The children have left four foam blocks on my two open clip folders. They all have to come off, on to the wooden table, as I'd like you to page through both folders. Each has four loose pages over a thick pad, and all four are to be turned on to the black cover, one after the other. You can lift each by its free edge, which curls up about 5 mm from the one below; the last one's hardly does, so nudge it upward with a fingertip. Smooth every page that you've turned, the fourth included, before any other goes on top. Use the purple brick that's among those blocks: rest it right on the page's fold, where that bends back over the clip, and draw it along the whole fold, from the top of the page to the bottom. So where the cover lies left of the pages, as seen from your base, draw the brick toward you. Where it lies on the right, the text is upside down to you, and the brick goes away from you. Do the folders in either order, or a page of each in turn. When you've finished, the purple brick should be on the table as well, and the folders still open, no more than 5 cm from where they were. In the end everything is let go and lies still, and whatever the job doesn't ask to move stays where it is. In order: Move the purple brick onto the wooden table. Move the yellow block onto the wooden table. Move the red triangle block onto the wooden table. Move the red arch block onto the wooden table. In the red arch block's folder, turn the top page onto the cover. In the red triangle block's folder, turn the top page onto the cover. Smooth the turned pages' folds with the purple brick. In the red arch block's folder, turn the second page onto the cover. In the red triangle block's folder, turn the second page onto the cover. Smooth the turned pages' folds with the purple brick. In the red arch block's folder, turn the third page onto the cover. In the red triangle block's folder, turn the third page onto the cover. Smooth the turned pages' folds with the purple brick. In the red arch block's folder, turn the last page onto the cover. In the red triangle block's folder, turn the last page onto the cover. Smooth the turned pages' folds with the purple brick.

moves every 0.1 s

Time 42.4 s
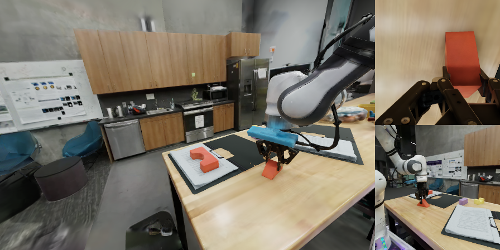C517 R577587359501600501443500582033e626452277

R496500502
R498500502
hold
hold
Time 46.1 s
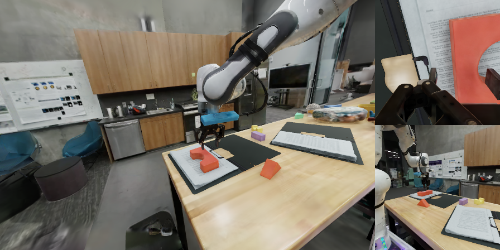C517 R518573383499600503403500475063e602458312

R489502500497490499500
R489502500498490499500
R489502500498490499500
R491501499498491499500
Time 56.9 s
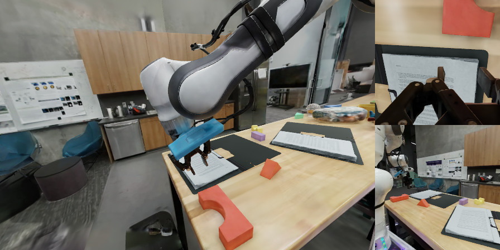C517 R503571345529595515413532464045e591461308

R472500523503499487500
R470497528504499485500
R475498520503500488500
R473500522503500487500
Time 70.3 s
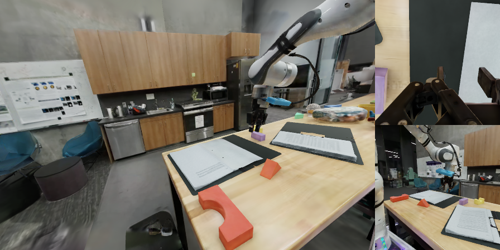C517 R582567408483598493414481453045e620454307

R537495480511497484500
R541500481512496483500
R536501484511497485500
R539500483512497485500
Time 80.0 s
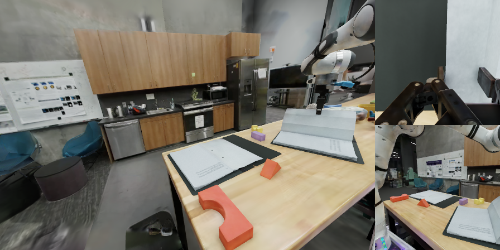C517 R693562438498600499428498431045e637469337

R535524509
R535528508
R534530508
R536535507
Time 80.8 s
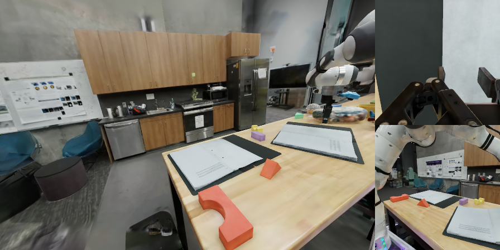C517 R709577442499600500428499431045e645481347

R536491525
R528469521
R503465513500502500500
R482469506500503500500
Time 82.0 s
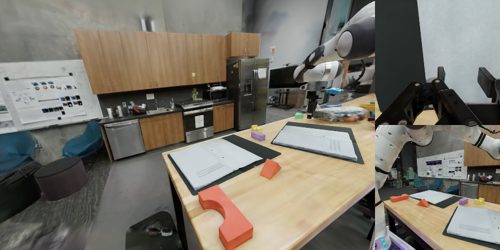C517 R690570449497600500423498437045e638477346

R470500482501507497500
R467500482501507497500
R465500482500507497500
R461501482500508497500
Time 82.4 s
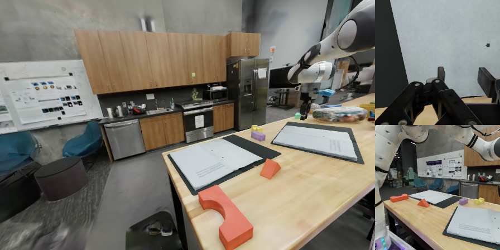C517 R678571447497600499420497440045e634473342

R470500484501506496500
R468501484501506496500
R466501483501507496500
R461501483501508497500
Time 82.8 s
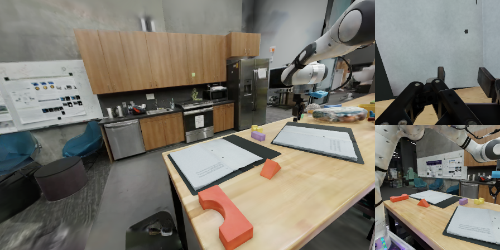C517 R666572446497600499418497444045e630470339

R470500484502507497500
R469500484502507497500
R468500484502507497500
R462501483501507497500
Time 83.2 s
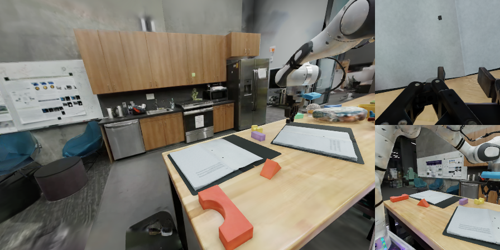C517 R655573445497600499415497448045e627468337

R471500485501506496500
R469500485502506496500
R468501486502507496500
R463501485502507497500
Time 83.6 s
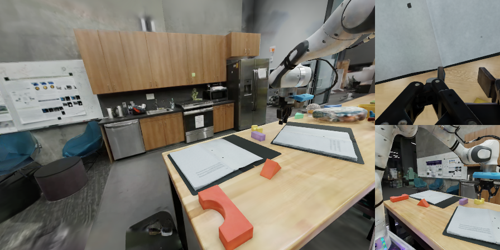C517 R643574443497600499413497451045e624466334

R472500486502506497500
R470500486502506497500
R469501486502507497500
R464501485502507497500
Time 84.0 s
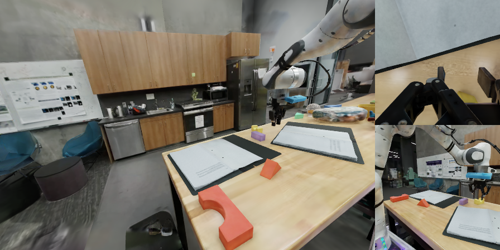C517 R631574442497600498411497455045e621465332

R472501487502506497500
R471501487502506497500
R469501487502507497500
R467501487502507497500
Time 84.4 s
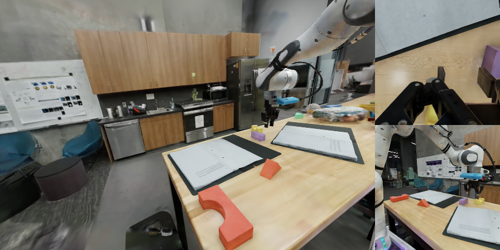C517 R619575440497600498409496459045e619464331

R473500488502506496500
R477500489503506496500
R482500489503505497500
R485500489503505497500
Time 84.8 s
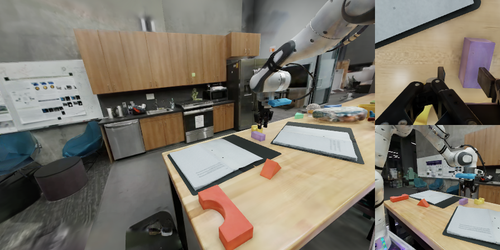C517 R610576439498600498408497462045e616464331

R488499490502505497500
R491499491502504497500
R494499491503504497500
R496499492503503497500
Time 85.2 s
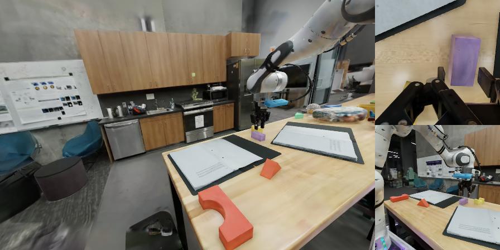C517 R605577439498600498407497464045e615464330

R497499492503503497500
R497499492502503497500
R496498492502503497500
R499498492502503497500
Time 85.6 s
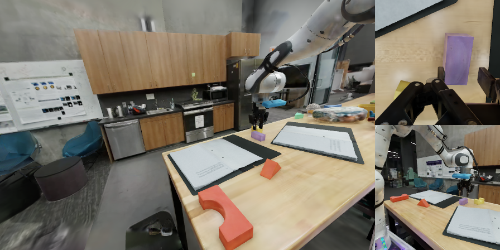C517 R602577438498600498407497465045e615464330

R502498492502503497500
R504498493502503497500
R506498493502502497500
R506498493502502497500
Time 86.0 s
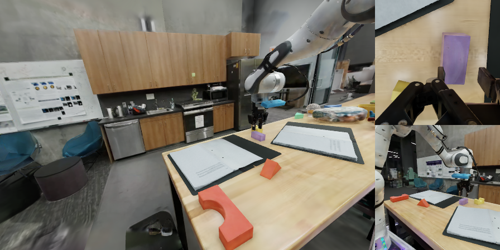C517 R601577438498600498406497465045e615464330

R506498493502502497500
R504498494502502498500
R502499495
R501499497
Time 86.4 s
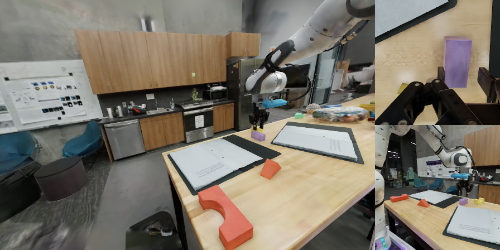C517 R602576436500600500406500467045e615463328

hold
hold
hold
hold
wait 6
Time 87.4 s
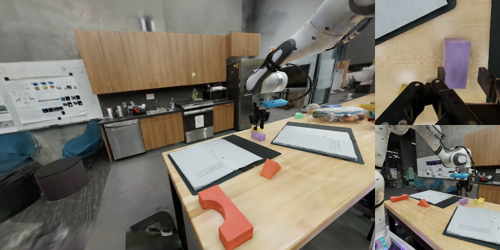C517 R603576436500600500406500467045e615462328

R500510502500500500518
R500518502500500500518
R500523502500500500515
R500520500500500500506
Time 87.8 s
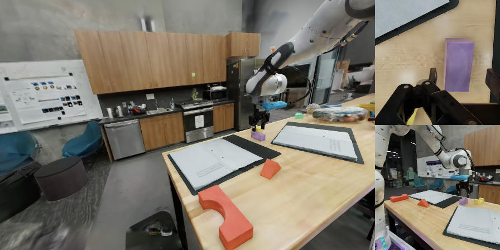C517 R603580436501600500406501467063e615463329

R499518500
R499514500
R498512500
R498512499
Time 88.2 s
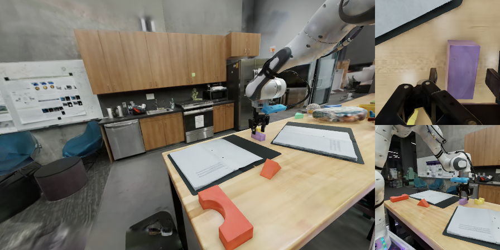C517 R603584437501600500406501467063e614465331

R498512499
R498512499
R497512499
R497509499
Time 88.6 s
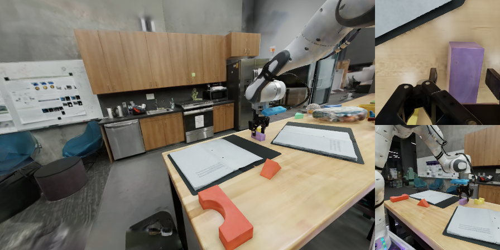C517 R603587437502600501406502467063e614465332

R497506499
R496504499
R496502499
R497502499
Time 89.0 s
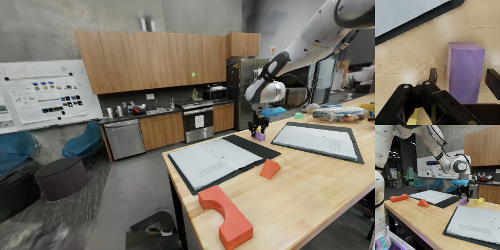C517 R603588437501600501405501468063e613466333

R498501499
hold
hold
hold
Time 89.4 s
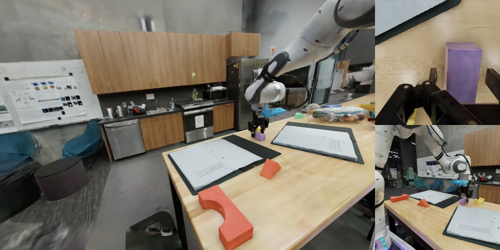C517 R602588436500600500405501468063e613466333

hold
hold
hold
hold
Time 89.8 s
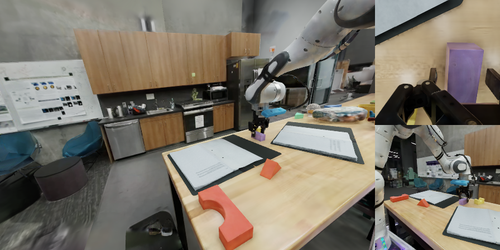C517 R603588436500600500406500467063e613466333

hold
hold
hold
R499500500500500500460
R500499500500500500460
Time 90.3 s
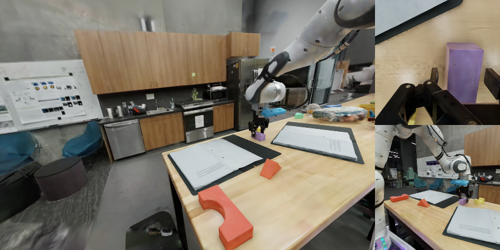C517 R603588436500600500406500467056e614466333

R500499500500500500460
R500499500500500500460
R502477499500500500460
R503455499500500500466
